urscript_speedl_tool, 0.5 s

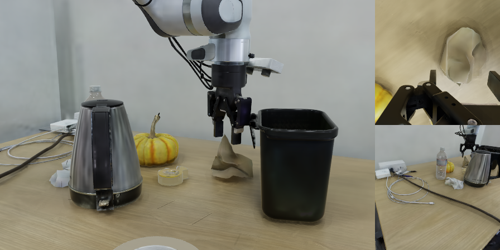R 88 216 843, 0 100 -1, 44 -1 -90, 70. Camera 304, 0 22 98, 100 0 0

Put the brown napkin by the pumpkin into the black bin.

speedl(in_tool([-0.001, 0.001, 0.037, 0.00, 0.00, 0.01]), a=5)
rq_move(50)
